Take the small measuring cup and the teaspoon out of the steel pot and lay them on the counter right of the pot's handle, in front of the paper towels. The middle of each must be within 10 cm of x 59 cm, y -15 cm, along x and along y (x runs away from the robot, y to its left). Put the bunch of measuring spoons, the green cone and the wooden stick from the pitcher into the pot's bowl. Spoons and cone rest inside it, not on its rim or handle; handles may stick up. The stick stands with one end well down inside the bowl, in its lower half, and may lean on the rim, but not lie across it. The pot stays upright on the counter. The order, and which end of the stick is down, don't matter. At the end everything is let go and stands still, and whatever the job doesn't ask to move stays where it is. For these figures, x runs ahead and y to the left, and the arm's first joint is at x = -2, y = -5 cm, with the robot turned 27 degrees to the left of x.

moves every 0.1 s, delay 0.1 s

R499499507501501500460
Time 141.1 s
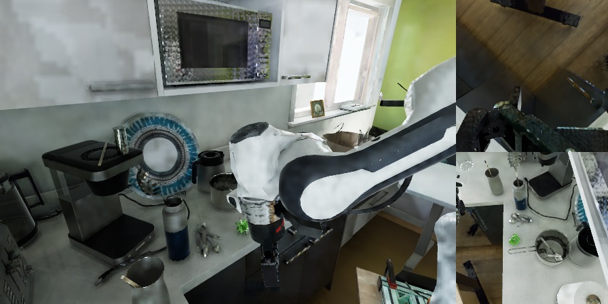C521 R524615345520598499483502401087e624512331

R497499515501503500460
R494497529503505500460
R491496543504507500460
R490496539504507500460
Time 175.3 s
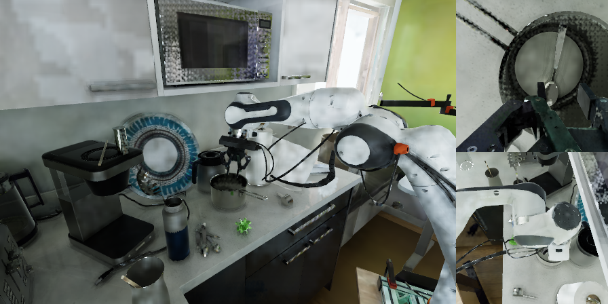C521 R502615469486599492403488522040e584543380

R493505502497502501500
R494505503498502502500
R495504504
R497501502
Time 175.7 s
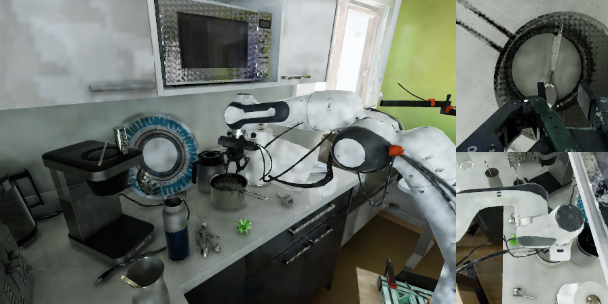C521 R500616469485598490404488524040e584545382

R498499501
R499498499
R500498498
R501499498
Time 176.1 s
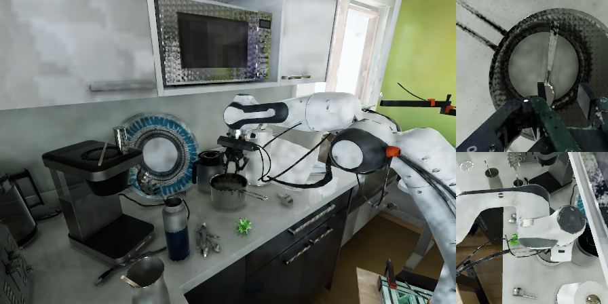C521 R499617470484598490404487525040e583546383

R502500498
R502500498
R502500498
R502500498
R502500498
R502500498
R502500498
R502500498
R502500499
R502499499
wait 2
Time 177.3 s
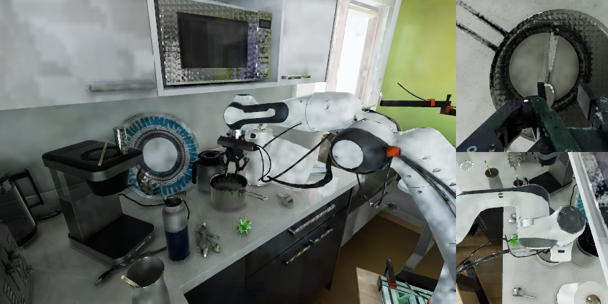C521 R500617470484598490404487525040e583546383

hold
hold
hold
hold
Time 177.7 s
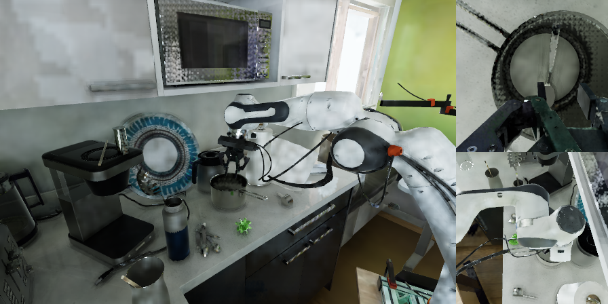C521 R500616469484598489404488525040e584545382

hold
R498509500
R497518499
R495531497
R493539497
R493537497501500500500
R493534498
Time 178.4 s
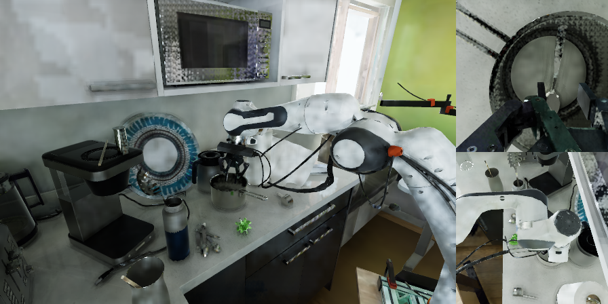C521 R500624468485598489404489526040e583545382

R493529500
R493525501
R493520502
R493517503
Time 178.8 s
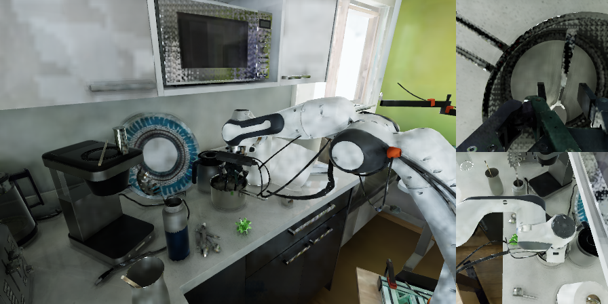C521 R499632466486598489404489526040e582546381

R492515503
R492514503
R491514503
R491514503
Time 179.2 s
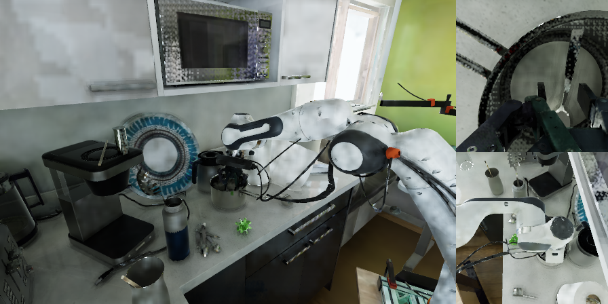C521 R499635466487599489404490526040e581547381

R491514503
R492511504
R492508504
R492506504
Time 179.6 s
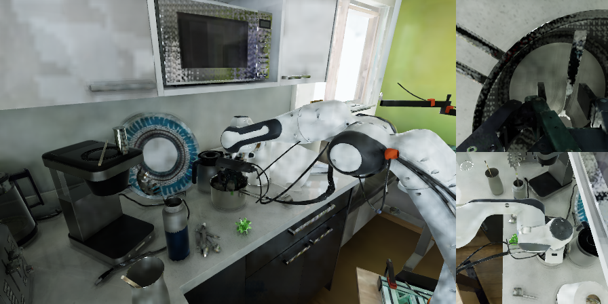C521 R499638466487599490404490526040e581547381

R492505504
R493505504
R494504504
R496503504
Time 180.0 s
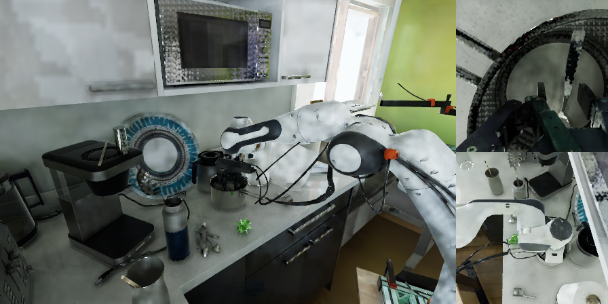C521 R498639466486598490404489526040e581548382

R497501503
R498499503
R498498503
R499498502
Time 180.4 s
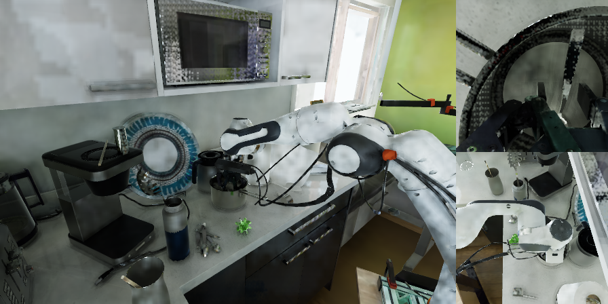C521 R497640466485598490404488525040e580548382

hold
hold
hold
hold
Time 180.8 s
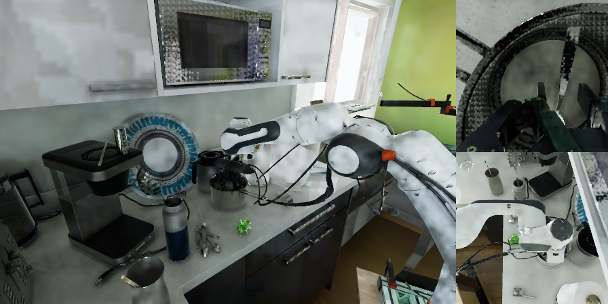C521 R497639467485598491404487525040e580549382

hold
hold
hold
hold
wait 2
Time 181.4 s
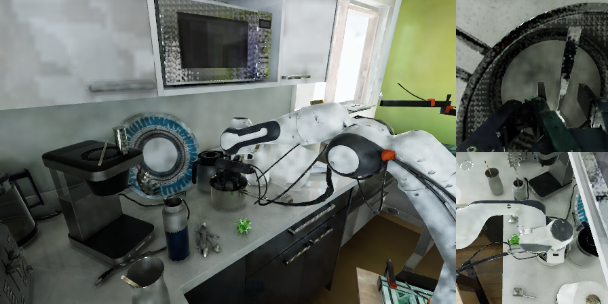C521 R497639467485598490404488525040e580549382

hold
hold
R500500500500501500460
R500500500500501500460
R500500500500501500462
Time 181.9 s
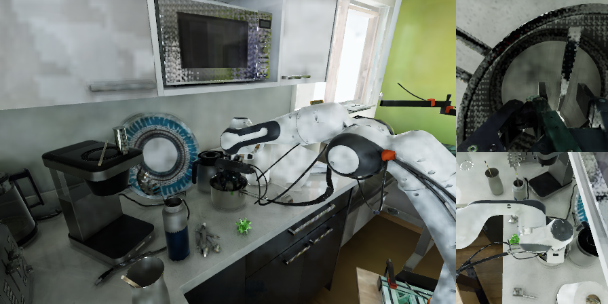C521 R497639467485598490404488525033e580549382

R500500500500501500472
R500500500500501500481
R500500500500501500490
R500500500500501500493
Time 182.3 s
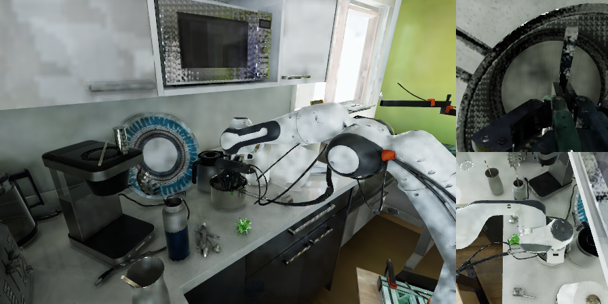C521 R497639467485598490404488525007e580549382

R500500500500501500493
R500500500500501500493
hold
hold
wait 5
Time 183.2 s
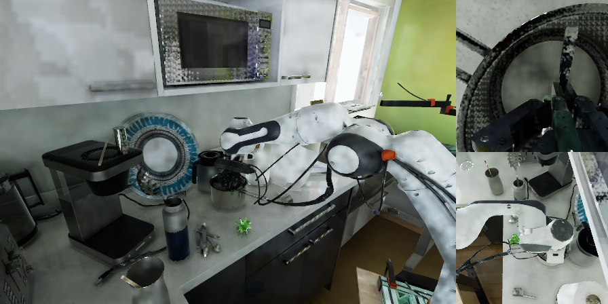C521 R497639467485598490404488526007e580549382

hold
R500495500
R500490500
R500482500
R501476500
R501469499
R503466499
R503463496501499500493
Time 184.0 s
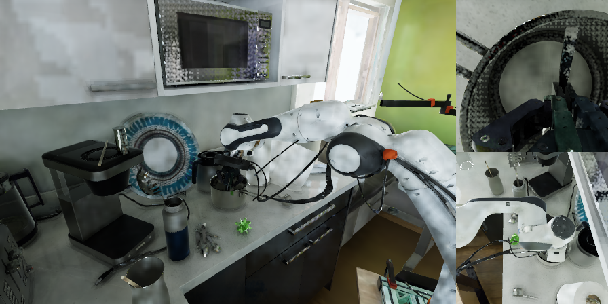C521 R496634467484598490405487527007e581548382

R503461494502499501493
R502458489504499502493
R501452485505499503493
R502451482506499503493
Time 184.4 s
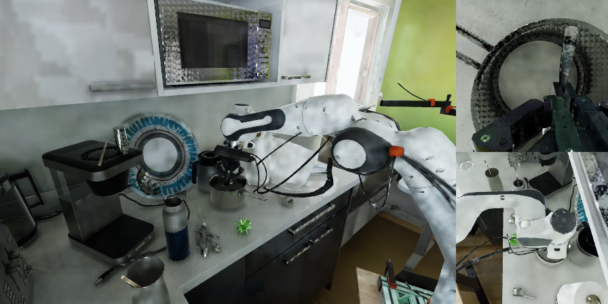C521 R495623467481598492405484526007e583544380

R504452480507499503493
R522458487510495499493
R541464494513491496493
R553482499513490494493
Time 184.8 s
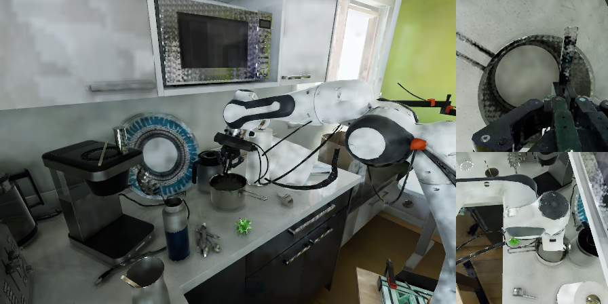C521 R495609464478597498405479523007e587536374

R559498501512489495493
R559510501511489495493
R557519499510489495493
R555523498509489495493
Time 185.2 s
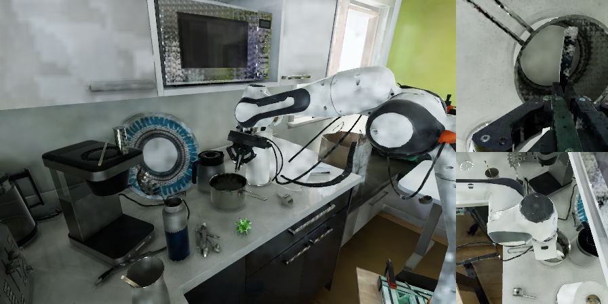C521 R509606467482598507403481514007e594528368

R554523498509490495493
R551526498509490495493
R548528498509489495493
R546530497509489495493
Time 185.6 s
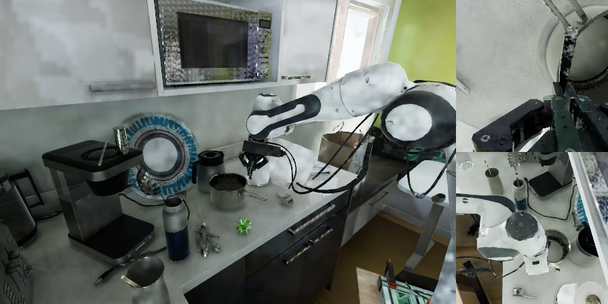C521 R522614468486598513401485507007e599524365

R540534497507490496493
R535538496505492498493
R531539497504493498492
R524539497503494499492
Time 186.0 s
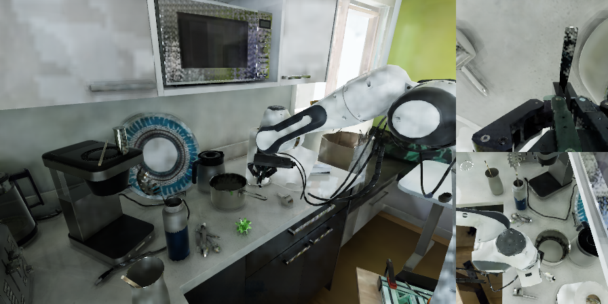C521 R532626469488598517401487501007e601523364

R517536498503495499492
R511532499502496500492
R506522500502496500492
R504519501502496500492
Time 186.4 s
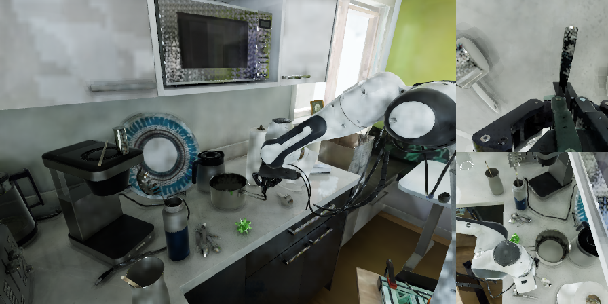C521 R537636468489598518401488500007e601523365

R503515502502496500492
R502514501502496500492
R502512501501496501492
R501511501501496501492
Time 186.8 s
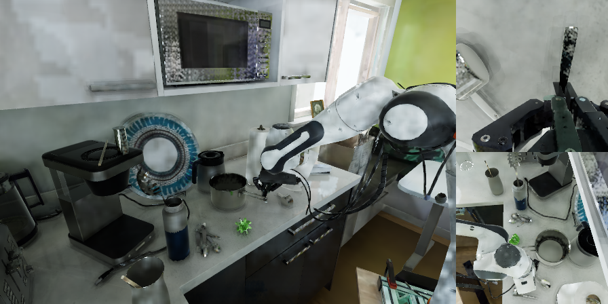C521 R538641468489598518401489500007e599525367

R501511501501496501492
R501511501501496500492
R501511500502495500492
R501510500502495500492
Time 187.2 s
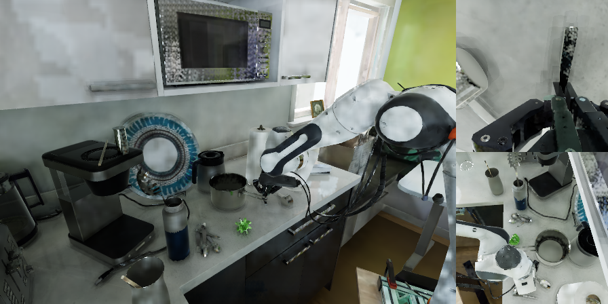C521 R538644468489598518401489501007e598526368

R500507500501496501492
R500504500501496501492
R500501500501496501492
R500500500501496501492
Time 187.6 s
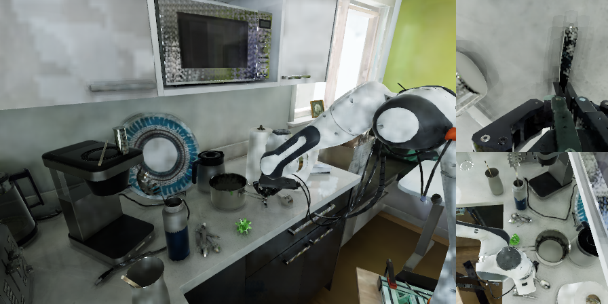C521 R538646468489598518401489500007e598526368

R500500500501496500492
R500500500501496500524
R500500500501496500524
R501500499501497500524
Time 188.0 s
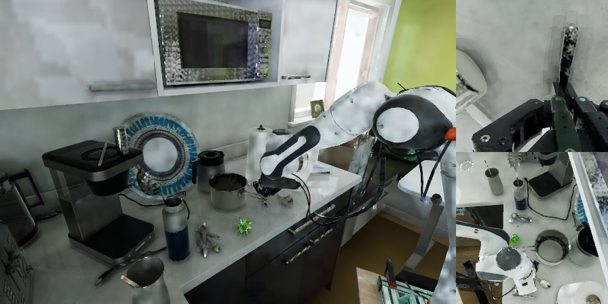C521 R538646469489598518401489498012e598526368

R501500499501499500515
R501500498500500500507
hold
hold
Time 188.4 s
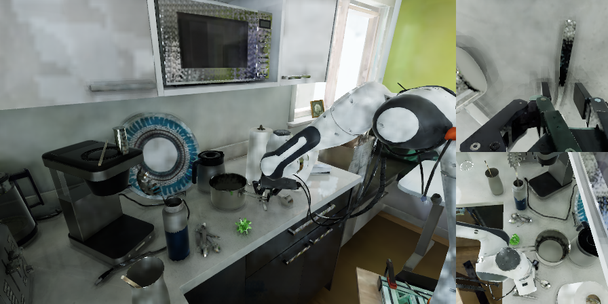C521 R538646469488597519401489497032e598526369

hold
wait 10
R501493499500500500530
R502485497500500500530
R503469495499500500528
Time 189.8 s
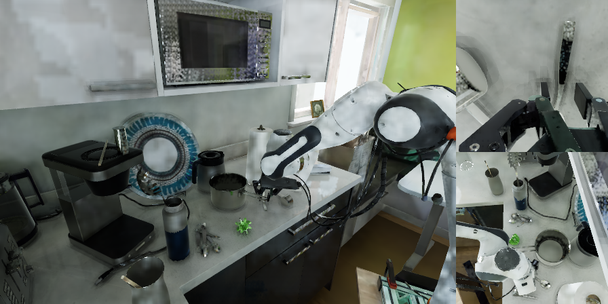C521 R538646469488597519401488497038e599526368

R505456493499500499519
R503440493496499498510
R501429494495498496500
R491426492493497495500
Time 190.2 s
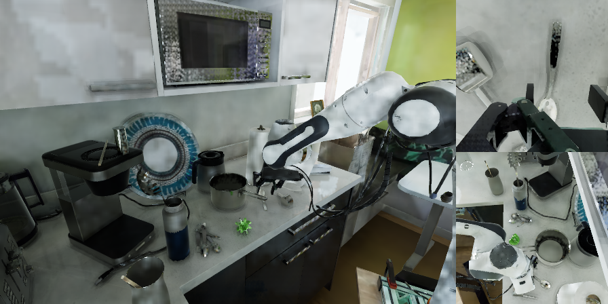C521 R538634466487598516401488496062e603522364

R482428490491497494500
R472447486491497494500
R464465484492497494500
R459480483493498494500
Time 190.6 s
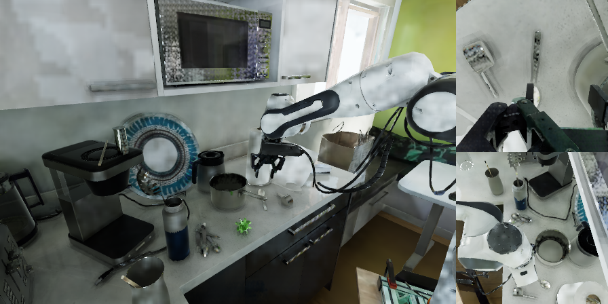C521 R534612460489599506401490492062e606519359

R467493492495499495500
R465502493496500495500
R463508492496500495500
R458510487495500496500
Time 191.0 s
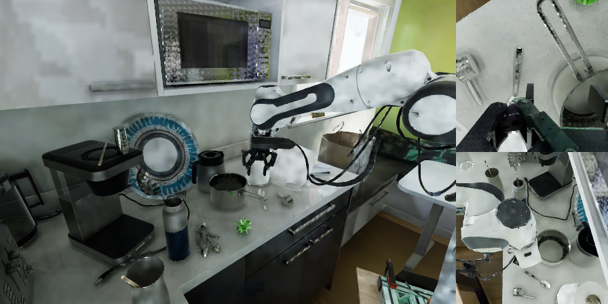C521 R525607453493600500401493489062e603521360

R464509492496501497500
R463510490496501497500
R461512489496501497500
R457514485495501497500
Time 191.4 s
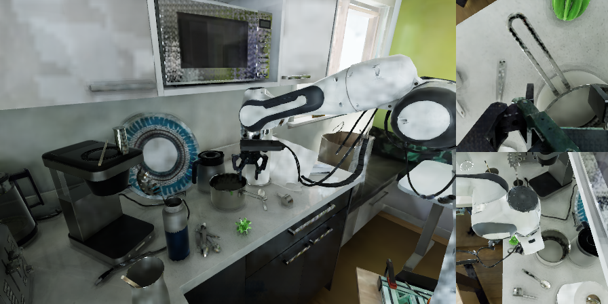C521 R516609447495600495401495488062e598523362

R464513490496501497500
R462514489496501497500
R460514488496501497500
R456515485496501497500
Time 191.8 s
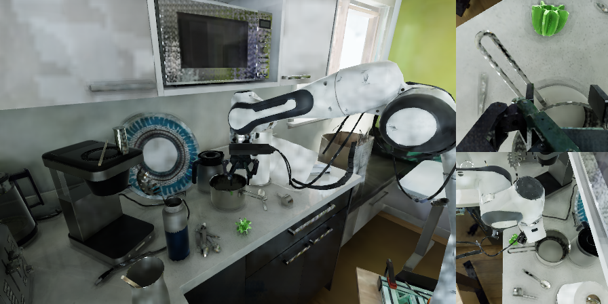C521 R507612440497600491401496486062e593526363

R463513490497501498500
R461515488497501498500
R460516487496501497500
R456517484495501497500
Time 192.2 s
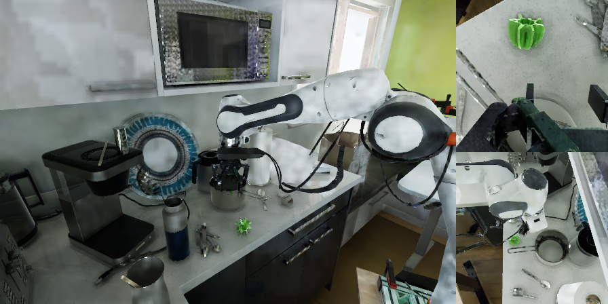C521 R498614434498599487401496485062e588530365

R463515489496501497500
R461518489496501497500
R460520487496501497500
R456521484496500498500
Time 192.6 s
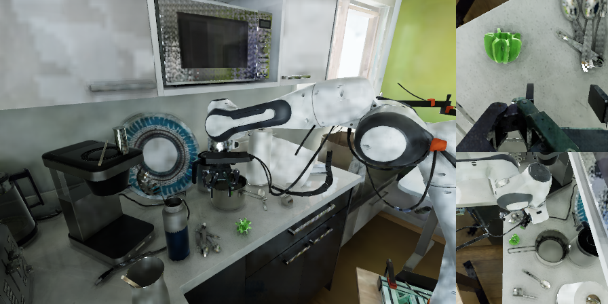C521 R489617428500598482401497483062e582535367

R463519488497501498500
R465520490497501498500
R469520492497501497500
R471520493497501498500
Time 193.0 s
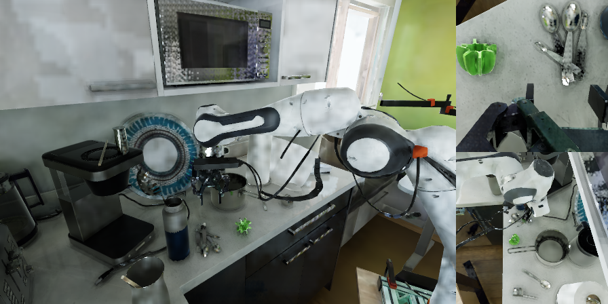C521 R480621422502598478402498482062e576541369

R473520494497501498500
R476518495498502498500
R481515498
R484514500
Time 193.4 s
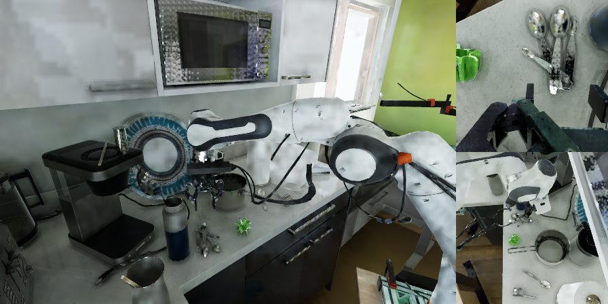C521 R475625420503597475402498481062e572547370

R486514500499502498500
R487515499
R487517499
R487518499499502498500
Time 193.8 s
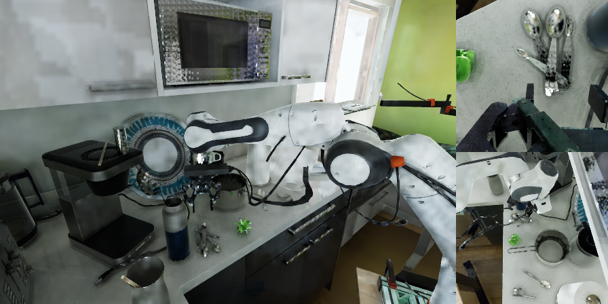C521 R474626419503597474402498481062e570550371

R488517498
R489514499
R490511500
R491509500
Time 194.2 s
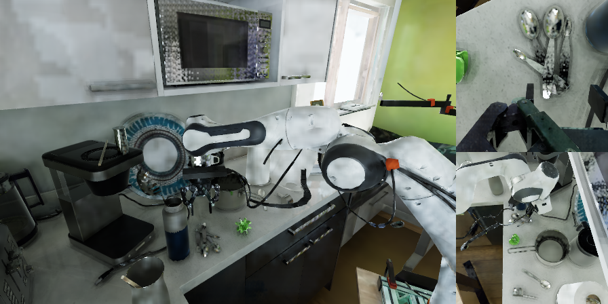C521 R473629419504596473402499480062e569552372

R492508500
R493508500
R493508500
R493508500
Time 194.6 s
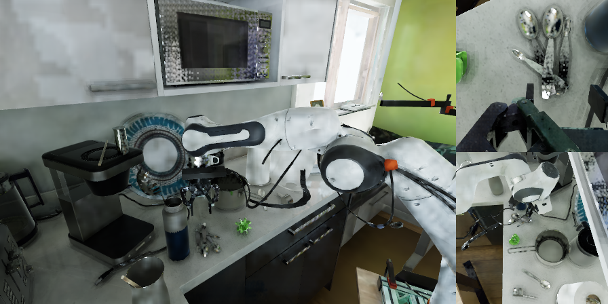C521 R472629419504596473402499481062e569553372

R494505501
R496501502
R499498503
R501497503
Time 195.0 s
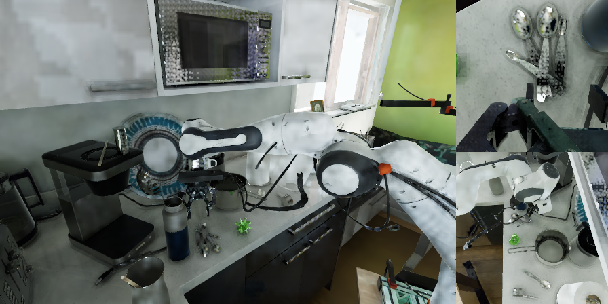C521 R470632418505596473402500482062e567556372

R502497502
R502499500
hold
hold
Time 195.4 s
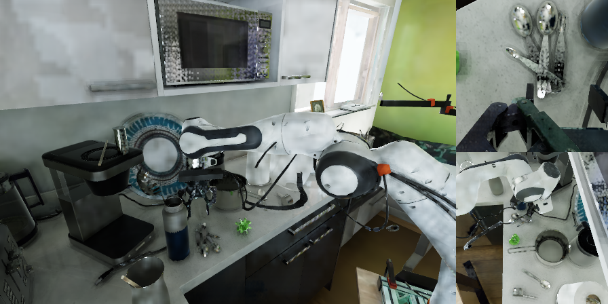C521 R470631419504596474402500483062e567556372

hold
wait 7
R500498500
R500498500
hold
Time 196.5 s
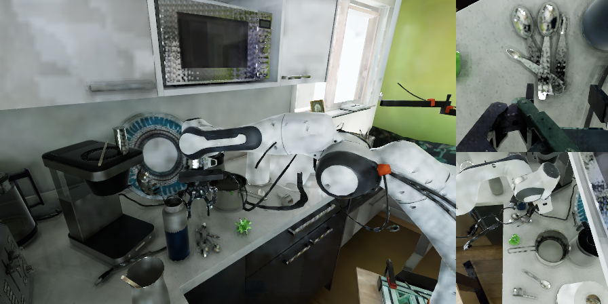C521 R471631419505596473402500483062e567556372

hold
hold
hold
hold
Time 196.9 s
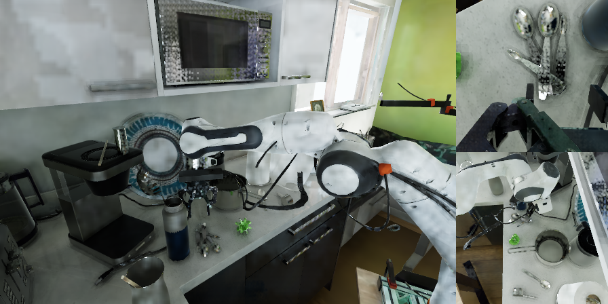C521 R471631418505596473402500483062e567556372

hold
R499506503498500501500
R498513504496501501500
R498523506493503500500
R498530509491504499500
R497528509492504499500
R496525506494503500500
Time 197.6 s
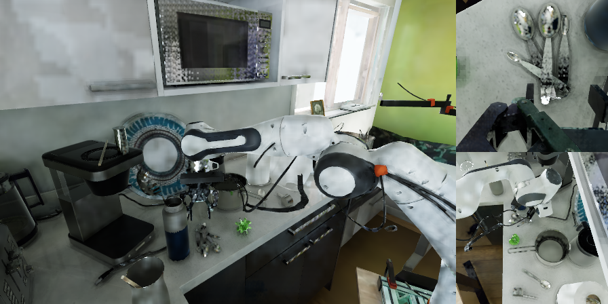C521 R472636419504595468401500486062e567558374

R495520502496501500500
R494516499
R493512499
R493511499
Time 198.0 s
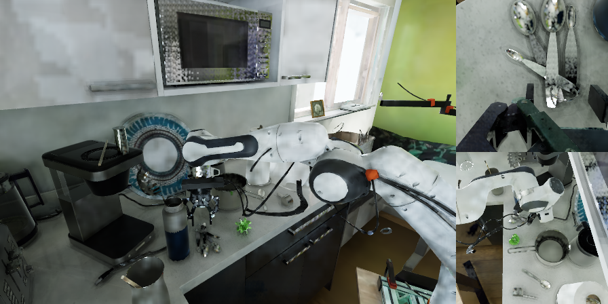C521 R472642419505593465401501487062e566562376

R493511499
R493512498
R494513497
R495513497
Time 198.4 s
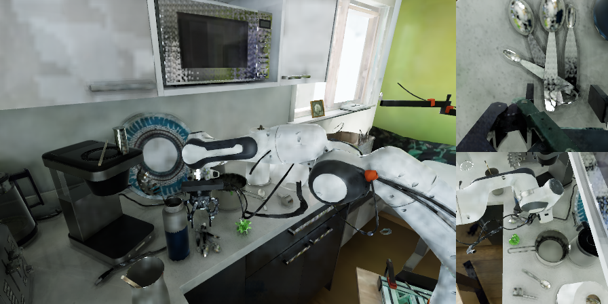C521 R472644419505593464401500487062e565563376

R496511498
R496508498
R495505499
R495504499
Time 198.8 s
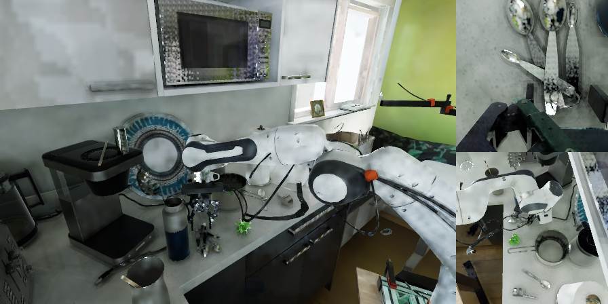C521 R472646418505593464401500487062e565563376

R495503499
R495503499
R496504500
R497503501
R498503502
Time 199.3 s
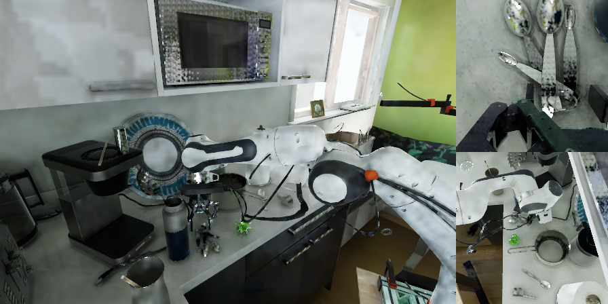C521 R471646417505593464401500487062e565563376

R498501503
R499499503
R499499503
R500499502
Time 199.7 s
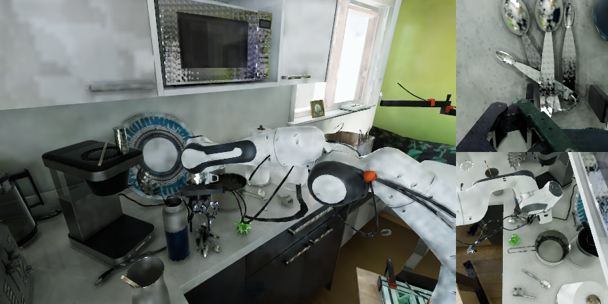C521 R471647418504593464401499487062e565564376

hold
hold
hold
R502500499
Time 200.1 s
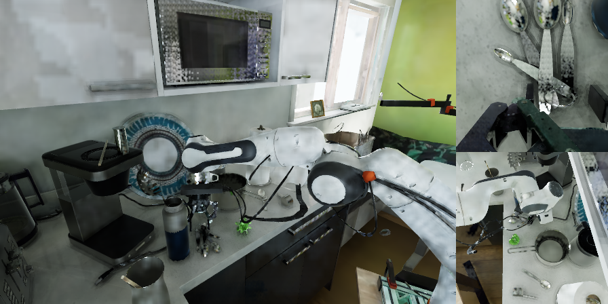C521 R470647418503593464401499487062e565564377

R502499499
R502499499
R502499499
hold
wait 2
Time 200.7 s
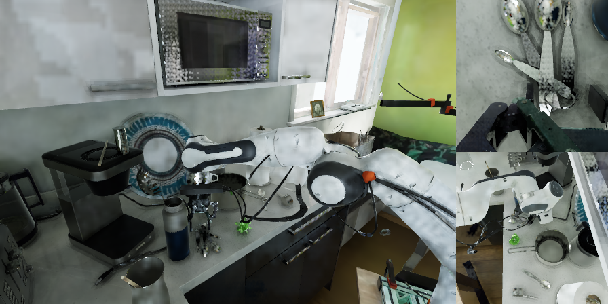C521 R470647418504593464401499487062e565565377

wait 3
R500499500501501500460
R500499500501501500460
R500499500501501500460
R500499500500501500460
